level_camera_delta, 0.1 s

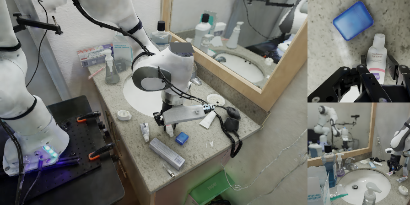R 79 553 430, 0 100 0, -97 0 -23, 38. Camera 570, 2 69 72, 100 -3 0

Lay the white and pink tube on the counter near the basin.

R500500500500500500462
